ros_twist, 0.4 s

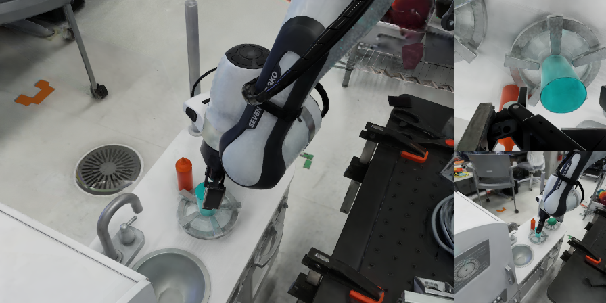R 608 -2 82, 18 10 -98, -47 88 0, 78. Camera 309 438 820, 33 -56 -76, -86 -50 0

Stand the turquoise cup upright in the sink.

twist: {linear: {x: 0.002, y: 0.003, z: -0.031}, angular: {x: 0.00, y: 0.00, z: 0.00}}
gripper: {position: 0.078}
